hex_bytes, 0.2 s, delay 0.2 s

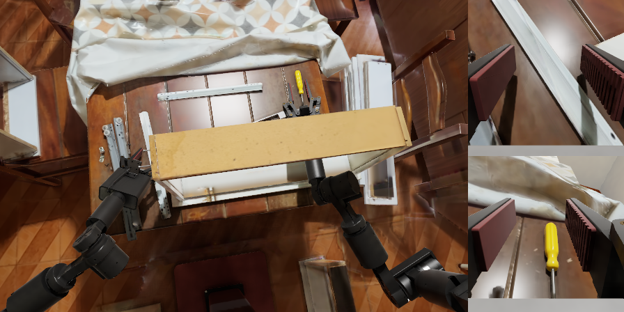R 273 911 459, -4 26 96, 96 -26 11, 44. L -170 967 245, 20 71 67, 96 0 -28, 57. Camera 994, 8 97 25, 100 -8 0

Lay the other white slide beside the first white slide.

80080080080080080077D7FD7D57E98C9809738661
